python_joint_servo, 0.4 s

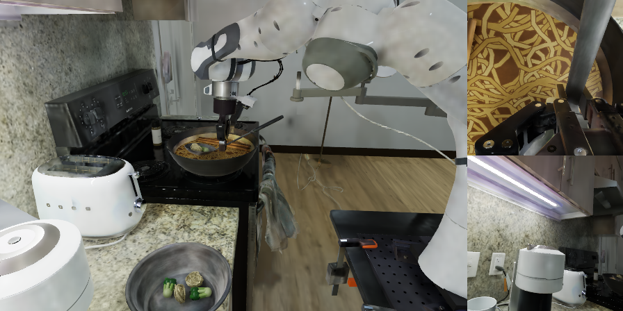R joints 2 55 -60 -85 56 104 -63, 543 -414 114, 4 17 -98, 10 98 17, 19. Camera 462 489 491, 4 -91 -41, -100 -5 0
arm.servo_j([0.042, 0.964, -1.055, -1.492, 0.974, 1.818, -1.098])
arm.gripper.move(0.019)

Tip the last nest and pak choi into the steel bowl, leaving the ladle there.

arm.servo_j([0.088, 0.944, -1.123, -1.460, 0.956, 1.744, -0.717])
arm.gripper.move(0.000)
